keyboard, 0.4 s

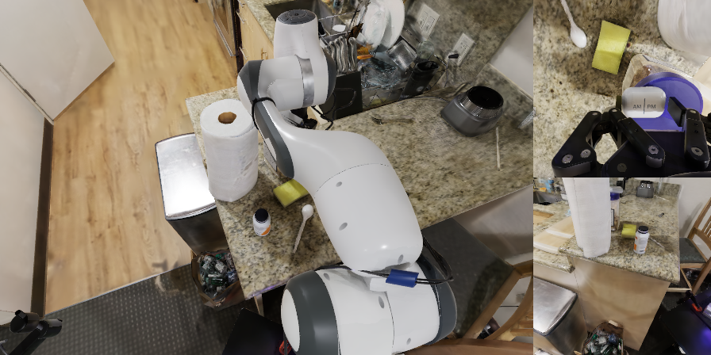R 71 611 527, 4 100 4, -77 0 64, 66. Camera 804, 0 85 53, 100 0 0

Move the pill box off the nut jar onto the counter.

> x1
